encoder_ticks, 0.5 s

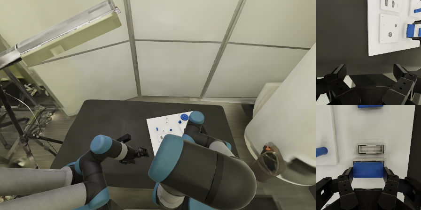R joints -204 -92 140 -138 -90 54, 370 -270 56, 0 0 -100, -98 -21 0, 54. L joints -243 -122 157 -156 -98 -77, 232 20 150, 12 -52 -85, 17 -83 53, 85. Camera -89 -55 959, 66 -2 -75, -1 -100 2
-277,1002,3645,474,1020,2661,54,-715,662,3831,270,934,1173,85

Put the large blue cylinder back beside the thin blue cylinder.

-332,959,3598,564,1020,2597,14,-715,662,3831,270,934,1173,85
